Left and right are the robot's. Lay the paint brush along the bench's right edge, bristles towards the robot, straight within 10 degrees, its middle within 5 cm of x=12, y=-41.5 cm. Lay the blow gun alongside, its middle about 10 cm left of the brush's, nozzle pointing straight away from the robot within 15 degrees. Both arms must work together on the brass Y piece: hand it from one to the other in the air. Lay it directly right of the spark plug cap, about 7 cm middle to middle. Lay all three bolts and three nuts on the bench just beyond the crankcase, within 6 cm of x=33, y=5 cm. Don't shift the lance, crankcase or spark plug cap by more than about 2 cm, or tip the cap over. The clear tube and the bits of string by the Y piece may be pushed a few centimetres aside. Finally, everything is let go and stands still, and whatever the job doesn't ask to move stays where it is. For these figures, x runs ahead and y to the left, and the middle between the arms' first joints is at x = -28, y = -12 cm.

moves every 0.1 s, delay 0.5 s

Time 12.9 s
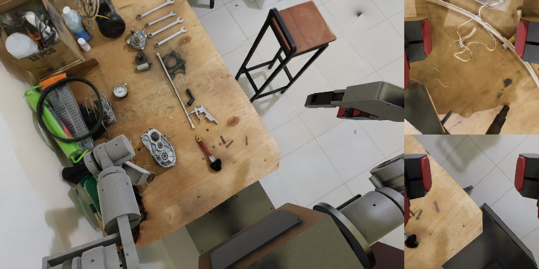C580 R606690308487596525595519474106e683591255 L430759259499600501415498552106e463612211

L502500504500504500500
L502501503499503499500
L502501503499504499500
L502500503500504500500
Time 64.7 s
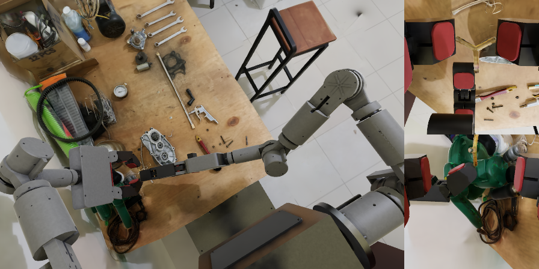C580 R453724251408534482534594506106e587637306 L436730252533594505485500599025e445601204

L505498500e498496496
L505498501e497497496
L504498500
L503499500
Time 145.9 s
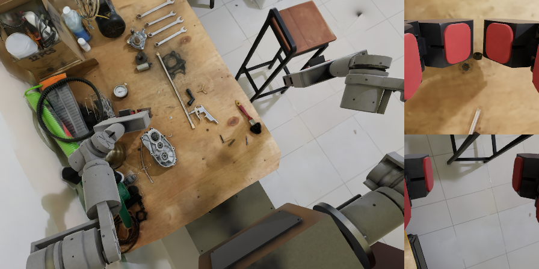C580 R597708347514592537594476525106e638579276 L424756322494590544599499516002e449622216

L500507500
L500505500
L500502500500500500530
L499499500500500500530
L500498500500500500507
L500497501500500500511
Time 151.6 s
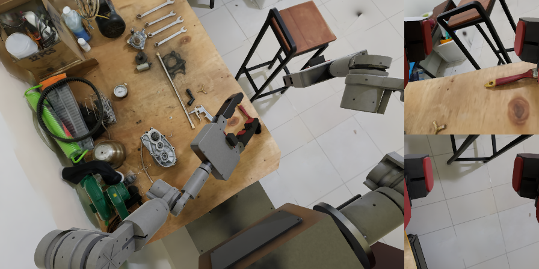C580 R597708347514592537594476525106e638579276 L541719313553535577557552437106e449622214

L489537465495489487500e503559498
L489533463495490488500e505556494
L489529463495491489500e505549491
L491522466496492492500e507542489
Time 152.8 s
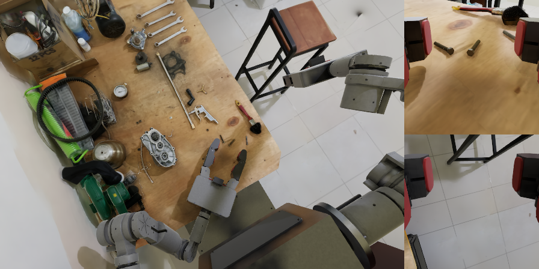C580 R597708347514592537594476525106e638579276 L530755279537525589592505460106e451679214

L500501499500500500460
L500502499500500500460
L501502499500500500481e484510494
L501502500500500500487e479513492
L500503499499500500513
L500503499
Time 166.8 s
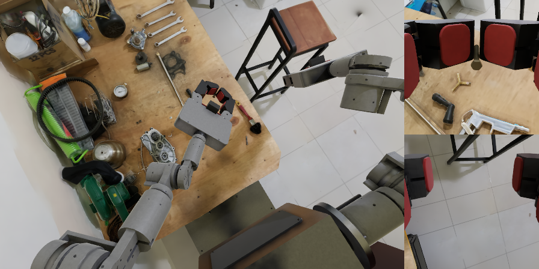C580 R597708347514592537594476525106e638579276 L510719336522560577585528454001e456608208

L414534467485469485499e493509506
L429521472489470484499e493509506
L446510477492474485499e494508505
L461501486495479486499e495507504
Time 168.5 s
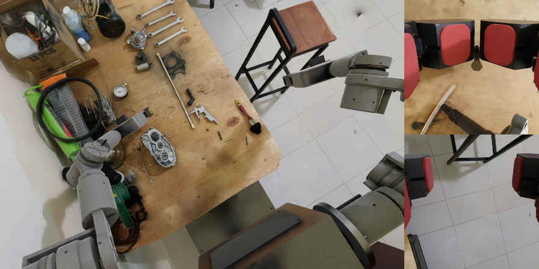C580 R597708347514592537594476525106e638579276 L427753315500589545587478544001e451616213

L499498500500500500529
L500497500
L500495500
L500493500500500500505
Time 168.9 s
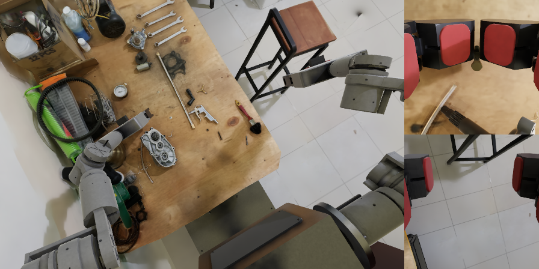C580 R597708347514592537594476525106e638579276 L427756315500590544587479544003e450617214

L500485500500500500540
L500479500500500500540
L500472500500500500540
L500466500500500500535
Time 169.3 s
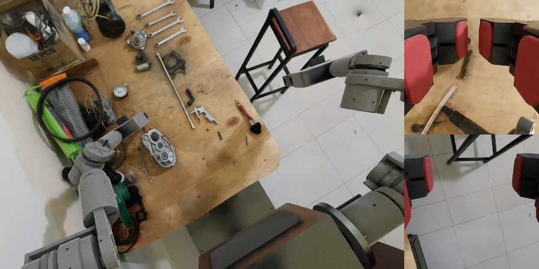C580 R597708347514592537594476525106e638579276 L427755315500590544587479544019e451616213

L500479501500500500514
L500495501
hold
hold
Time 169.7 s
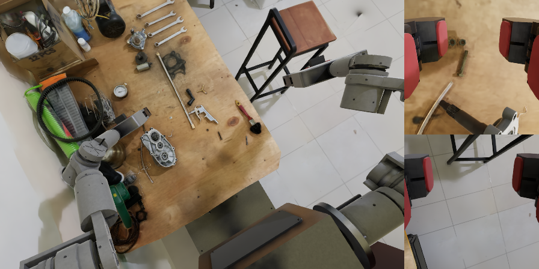C580 R597708347514592537594476525106e638579276 L428746315501590544587478544092e452613212

hold
hold
hold
hold
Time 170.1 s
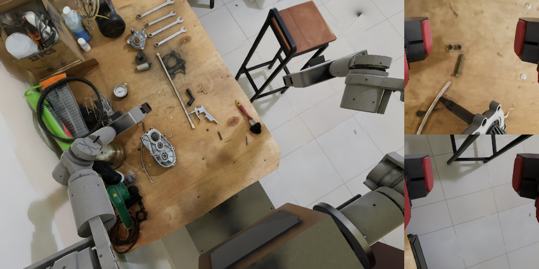C580 R597708347514592537594476525106e638579276 L428740316500590544587478544105e454610210

hold
L500501499500501501500e500499500
L501504498500503503500e501499499
L503508499500506506500e502498498
L507511499500509509500e502497497
L511511501501512512500e503495496
L517508504503516514500e503494495
L526503508505520515500e503493494
L536496515507522515500e503493494
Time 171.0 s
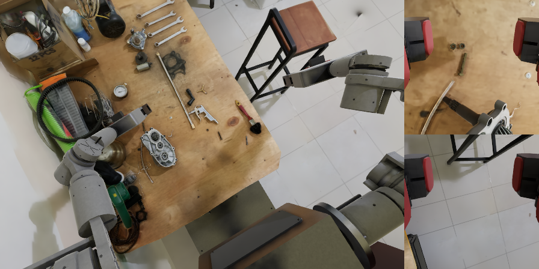C580 R597708347514592537594476525106e638579276 L428743315498590544590482540106e454610210

L549489519509524515500e503493494
L562481521512526514500e503493494
L575473521514528512500e502493494
L584465519515527510500e502493494
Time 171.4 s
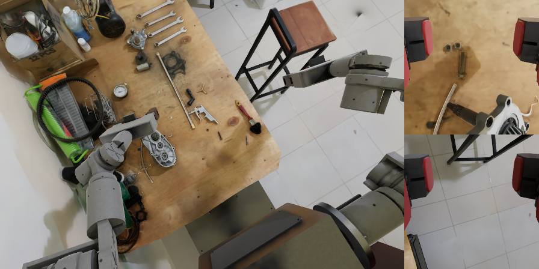C580 R597708347514592537594476525106e638579276 L436746316491587549598500518106e455608208

L591460513515526508500e504494494
L590457506516524505500e502494495
L584458499515522503500e500495495
L574461495513518502500e500496496
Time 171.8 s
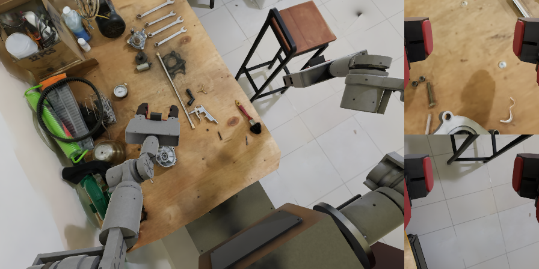C580 R597708347514592537594476525106e638579276 L462739325496576565596520482106e456605206

L556469493509513501500e500497497
L532481495505508500500e500498498
L512493498502503500500e500499499
L503498499
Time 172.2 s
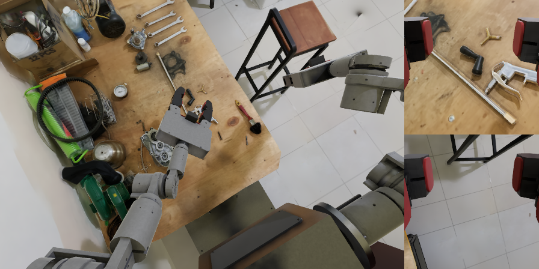C580 R597708347514592537594476525106e638579276 L500722328517560578582535455106e457603204

hold
hold
hold
hold
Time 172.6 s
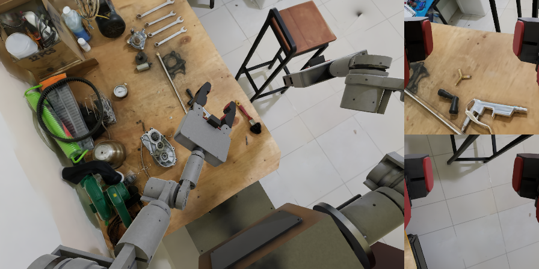C580 R597708347514592537594476525106e638579276 L516714326527553580576540448106e457602203

L500501501e498503502
L500506502501500498500e495509507
L500513503502499496500e493517512
L501518504503498495500e492525517
L501525503503497493500e490533520
L502530500503497492500e489540521
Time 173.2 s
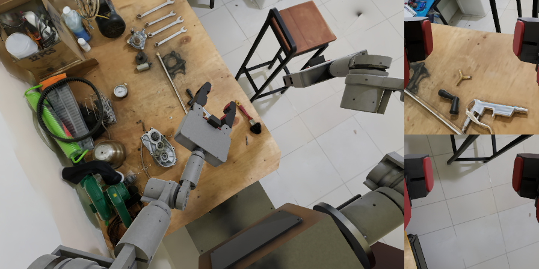C580 R597708347514592537594476525106e638579276 L515714326526553580576540448106e456603204

L502533496503496491500e488547520
L502536490503496491500e489553519
L503537484503496491500e492557515
L504535479504495490500e495561511
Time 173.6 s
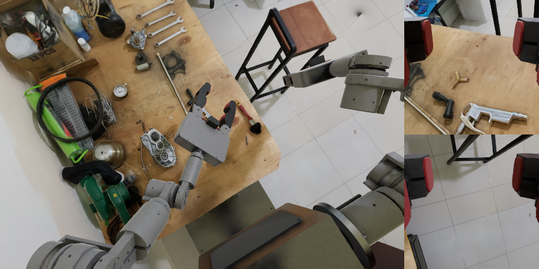C580 R597708347514592537594476525106e638579276 L516720328528547583580536452106e453613209

L505534473503494490500e498563506
L505532467503494490500e500562501
L505527464503494491500e502559497
L505522462502494491500e503554493
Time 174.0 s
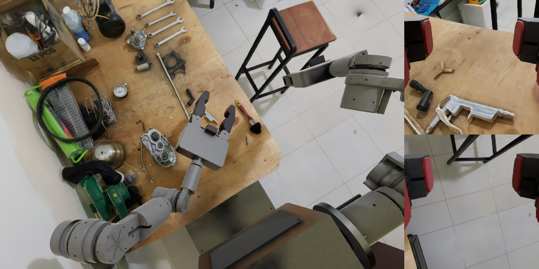C580 R597708347514592537594476525106e638579276 L517735324529540587587528458106e449634217

L504517463502495492500e505548490
L504513466501495493500e506541489
L502510471501496494500e506533489
L501507478501497496500e505524491
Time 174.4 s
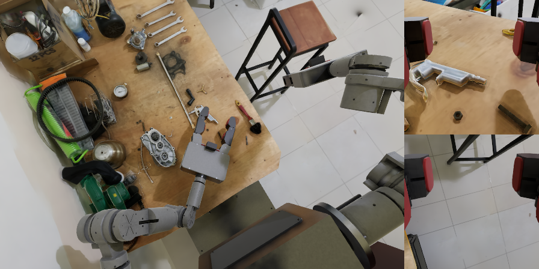C580 R597708347514592537594476525106e638579276 L518748311526531591593516468106e448659218

L502502487e503513495
L501501495e501505498
hold
hold
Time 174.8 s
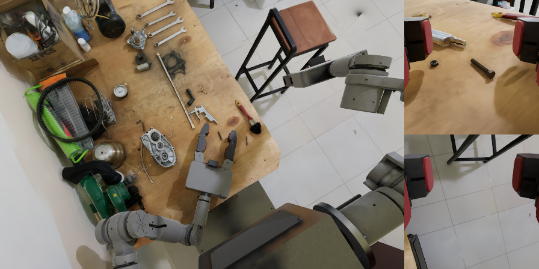C580 R597708347514592537594476525106e638579276 L520754297523526594596507475106e450676215

hold
hold
L500501500500500500460
L500502500500500500460
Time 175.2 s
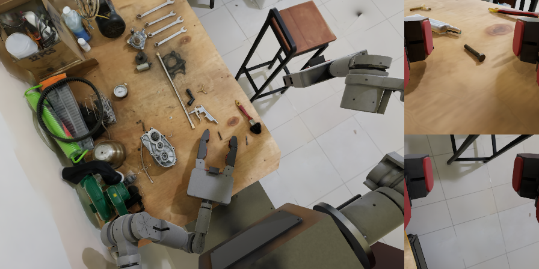C580 R597708347514592537594476525106e638579276 L520755293522526594597506476106e451681213

L500501500500500499489e487513493
L500502499e483517490
L500504499500500500510
L500504499
L500502500e491511493
L500502500500500500505e488513491
L500503500500500500506
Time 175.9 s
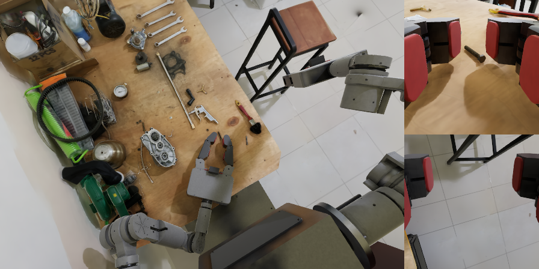C580 R597708347514592537594476525106e638579276 L520756293522525594597505476060e448684211

L500504499
L501503499
L500502500e493509493
L500502500e491511491
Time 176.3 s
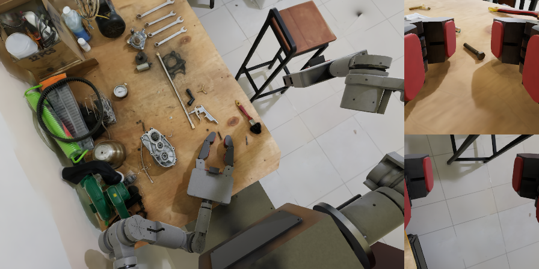C580 R597708347514592537594476525106e638579276 L520757293522525594597505476060e445687209

L500503499499500499506
L500503500
L500503500
L501502500e497508494
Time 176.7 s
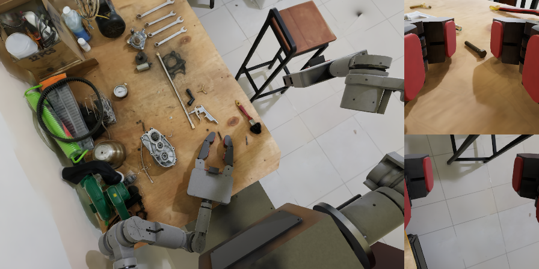C580 R597708347514592537594476525106e638579276 L520758293522525594597506476051e444689208

L500502501e496509493
L500501501500500500506
L501501502
L501501502
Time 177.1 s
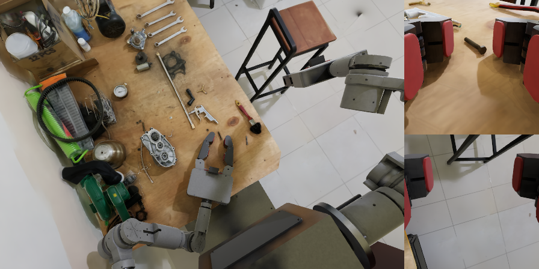C580 R597708347514592537594476525106e638579276 L520758293522526594597505476051e441692206

L501501502
L501501502500500500505e498506495
L500501502e497507494
hold
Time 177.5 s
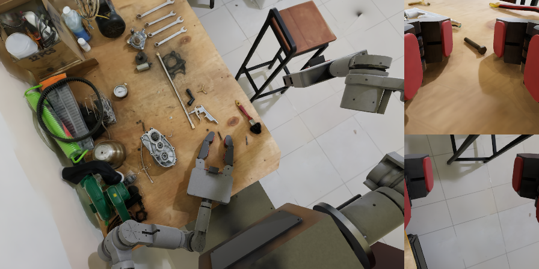C580 R597708347514592537594476525106e638579276 L520759294522526594597505476053e440693204

L500502500
L501502500
L500502500
L500502500
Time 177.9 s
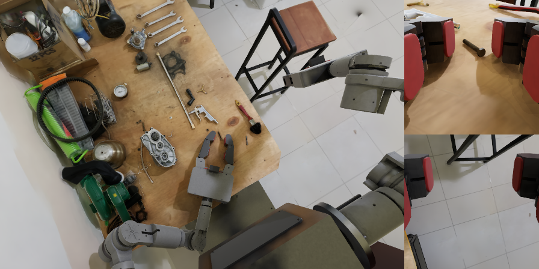C580 R597708347514592537594476525106e638579276 L521759295522525594597505476050e440694204

L500502500500500500505e499506495
Le498505495
hold
hold
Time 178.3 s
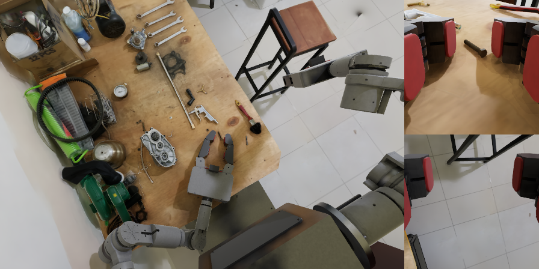C580 R597708347514592537594476525106e638579276 L520759295522525594597505476053e439695203

hold
hold
hold
hold
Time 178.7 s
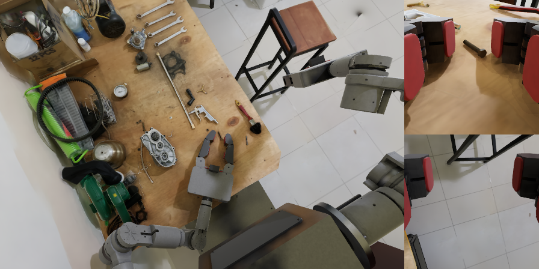C580 R597708347514592537594476525106e638579276 L521759295522525594597505476058e439696202

hold
hold
hold
hold
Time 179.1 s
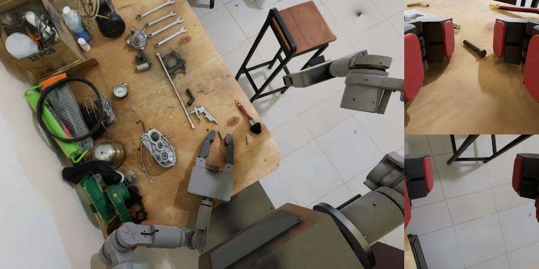C580 R597708347514592537594476525106e638579276 L521759295522525594597505476055e439696202

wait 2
L500500499
L500500499500500500481
L500501500500500500481
L500500501500500500486
L499501500500500500488
Le498505495
L500500500500500500487e498506495
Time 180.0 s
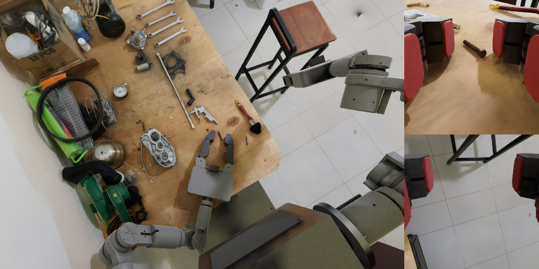C580 R597708347514592537594476525106e638579276 L520759295522525594597505476034e439696202

L501501499500500500479
hold
L500500500
hold
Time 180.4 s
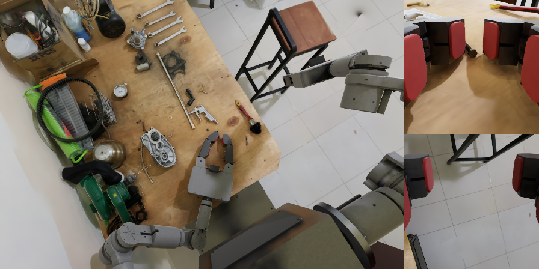C580 R597708347514592537594476525106e638579276 L521759295522525594597504476022e438696202

hold
hold
hold
hold
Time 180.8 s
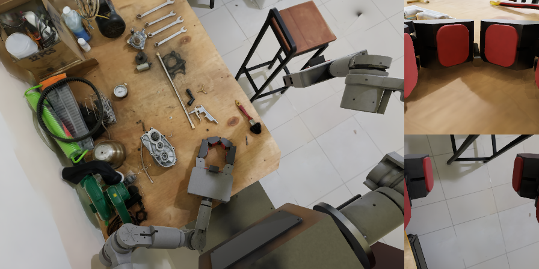C580 R597708347514592537594476525106e638579276 L520760295522526594597505476001e438697201

L500497500
L500494500
L500486500
L499478501
L499467500
L499459500e490487506
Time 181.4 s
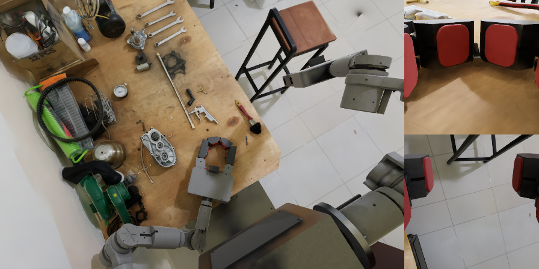C580 R597708347514592537594476525106e638579276 L520760295522525594597505476001e438697201

L499475501e494494502
L499494501
hold
hold
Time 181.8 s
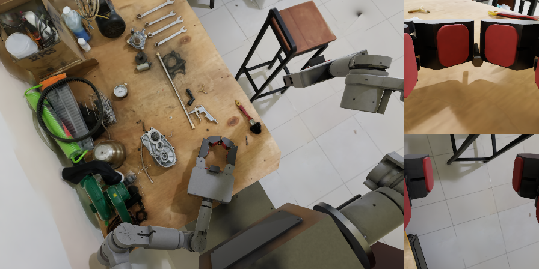C580 R597708347514592537594476525106e638579276 L521751295522526594597505476001e436694202

hold
L501500501e501498502
L505499506500502501500e501492506
L509499512499505502500e498482510
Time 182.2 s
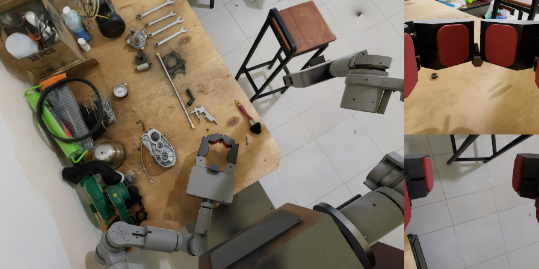C580 R597708347514592537594476525106e638579276 L520743295522525594597504476001e433691204

L514498517499507503500e497472515
L514498520499508504500e498464518
L513498523498509505500e498455519
L509498525496510507500e499447519
L504497525495509508500e501440516
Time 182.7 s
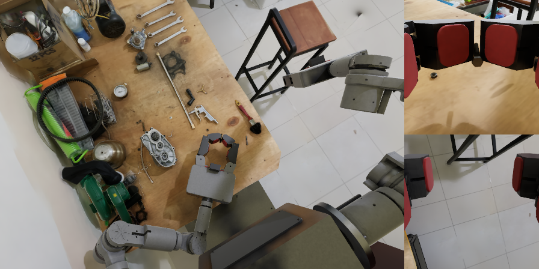C580 R597708347514592537594476525106e638579276 L522744297525527593596506473001e433687206

L497495526495507508499e506437512
L489494526494506509499e509433507
L481491525493504510499e511430502
L475486523492502510499e515432496
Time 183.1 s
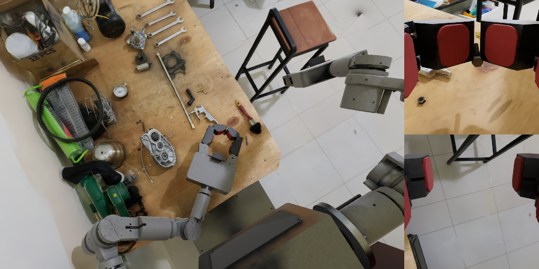C580 R597708347514592537594476525106e638579276 L527744306535533588591512459001e433669213

L470481520492500509499e518433490
L466475517493497509499e521438485
L465471514493496508499e523443481
L466468510494495507499e524448477
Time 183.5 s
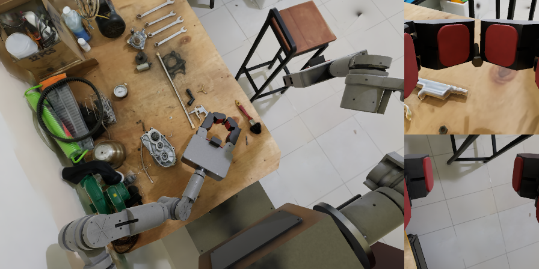C580 R597708347514592537594476525106e638579276 L523741317537545581585519450001e436642216

L468468506495494506499e524456476
L472468503496494504499e523463476
L477470501497494504499e521470478
L482475499497495503499e517478481
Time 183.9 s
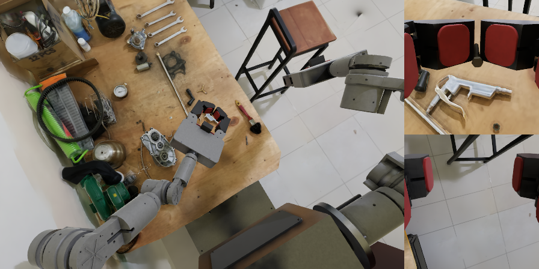C580 R597708347514592537594476525106e638579276 L510732324529559576584523450001e444616210

L487481499498496501499e511485486
L492489499e507492492
L497496499e504497497
hold
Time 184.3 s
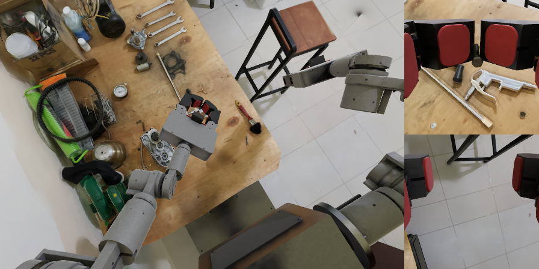C580 R597708347514592537594476525106e638579276 L497719326517565574586527456001e452600201

hold
hold
hold
L493504501498498500499e504501501
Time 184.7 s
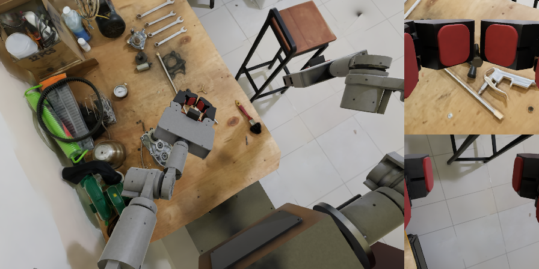C580 R597708347514592537594476525106e638579276 L494714325514567573587527458001e456595197

L473515502495492499499e503504504
L448529501492486498499e501509509
L428540497488481496499e497513513
L418547490485477494499e495517516
L418549483485474491499e495520518
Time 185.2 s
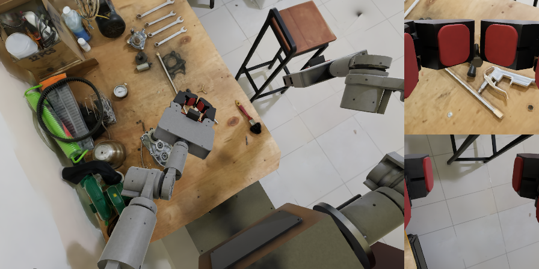C580 R597708347514592537594476525106e638579276 L493715325514568572587526459001e456595198

L422546479486474490499e494522518
L433542477487475488499e494524518
L446535478489478487499e493526518
L460526483492481487499e493525516
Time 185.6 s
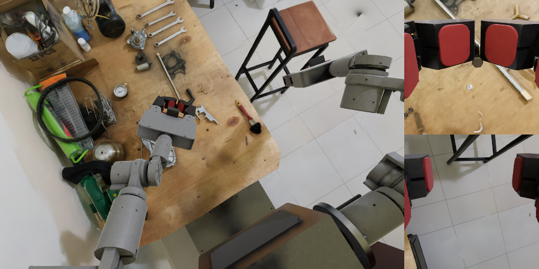C580 R597708347514592537594476525106e638579276 L464730325499578562597516481001e455600202

L471520488494484488499e494525514
L479512495496487489499e494523512
L488507498498491490499e495519509
L493503499499494493499e497514506
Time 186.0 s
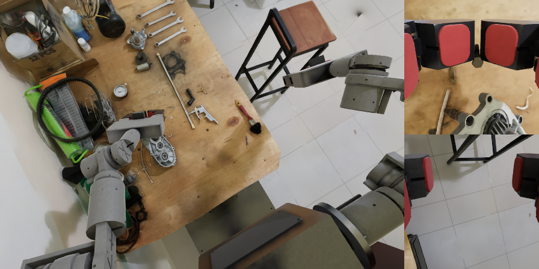C580 R597708347514592537594476525106e638579276 L434747315494589544599499516001e452610209

L498501500499497496499e498508503
Le499503501
hold
hold
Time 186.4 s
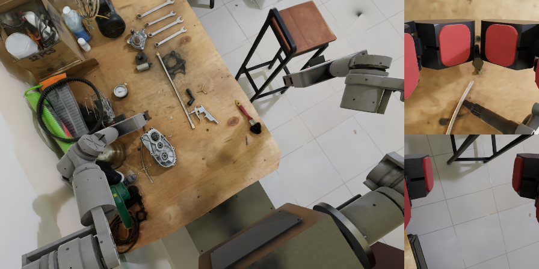C580 R597708347514592537594476525106e638579276 L423753313501592538592485535001e450618214

hold
hold
L499504500
L500507500
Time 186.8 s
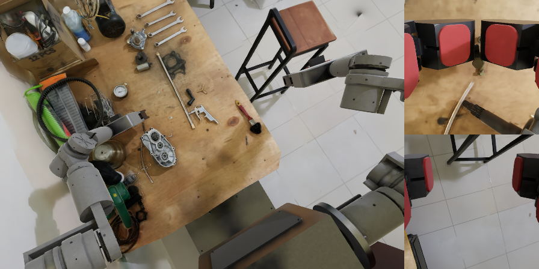C580 R597708347514592537594476525106e638579276 L423753312503593537591482537001e449621216

L500507500
L500505500
L500502500500500500531
L500499500500500500531
L500498500500500500529
L500498500
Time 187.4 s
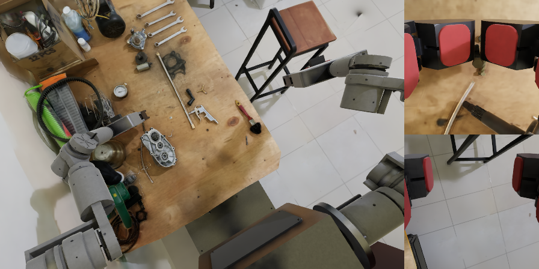C580 R597708347514592537594476525106e638579276 L423755312503593537591482538001e449622216

L500496500
L500493500
L500485500500500500540e498490496
L500479500500500500540e499487494
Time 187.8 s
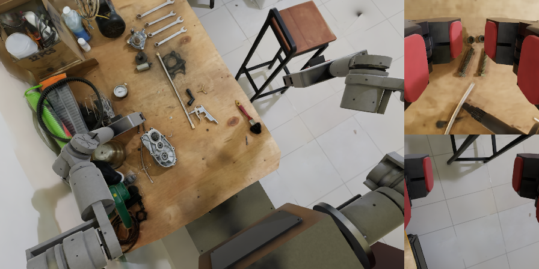C580 R597708347514592537594476525106e638579276 L423756313503593537591482537034e449622216

L499472500500500500540
L500466500500500500533
L500479500500500500515
L499495500
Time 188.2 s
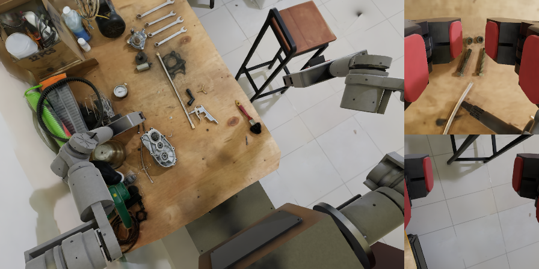C580 R597708347514592537594476525106e638579276 L423752312503593537591482538057e449620215

hold
hold
hold
hold
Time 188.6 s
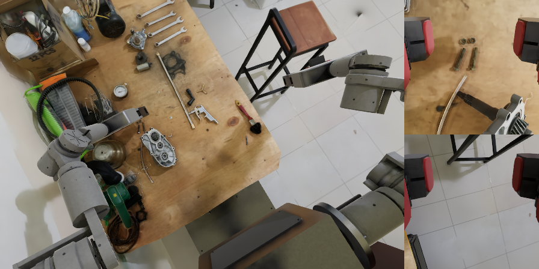C580 R597708347514592537594476525106e638579276 L423740313503592538591482537106e450616213

L501501501e501499500
L502504502501501501500e501499499
L505507504502502502500e501498499
L507508508502502503500e500499499
L511511509502503503500e499500499
L514513511504505504500e498500499
